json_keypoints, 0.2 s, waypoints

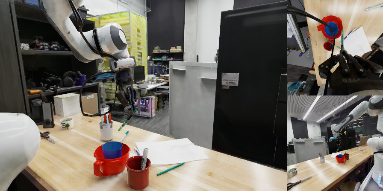R 504 19 236, -4 -28 -96, 99 9 -7, 9. Camera -38 -386 442, 82 53 -21, 54 -84 -1
{"arm": {"points": [508.3, 52.5, 350.9, 488.9, 17.2, 236.9, 518.2, 19.9, 234.9]}}

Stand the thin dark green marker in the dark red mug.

{"arm": {"points": [455.7, -2.0, 361.9, 451.4, -47.5, 250.5, 471.3, -45.0, 250.5]}}
